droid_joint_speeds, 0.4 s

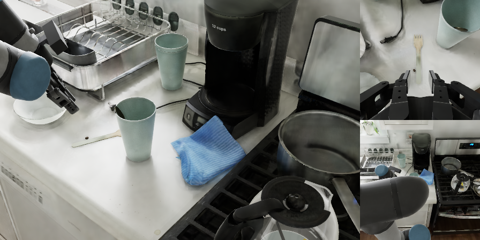R joints -158 -88 133 -156 -106 38, 406 237 129, 42 -13 -90, -31 -95 0, 31. Camera 68 -519 684, 52 60 -61, 75 -66 0

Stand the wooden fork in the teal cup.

[0.00, 0.00, -0.01, 0.01, 0.00, 0.01, 0.63]
